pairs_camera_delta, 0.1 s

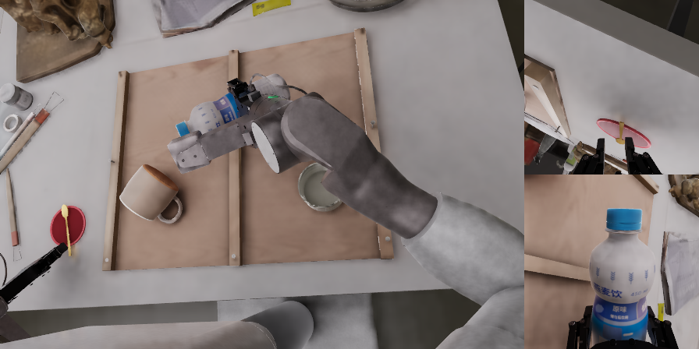R -38 -119 666, -29 -27 92, -34 -87 -36, 60. L -426 160 785, 35 -48 80, -74 38 56, 24. Camera 706, -25 -24 -94

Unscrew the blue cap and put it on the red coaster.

R: position x=+0 y=+0 z=+0 rotation rx=+0.0 ry=+0.0 rz=+0.0 grip=-41 | L: position x=+7 y=-20 z=-32 rotation rx=+2.0 ry=+2.4 rz=+2.3 grip=+24
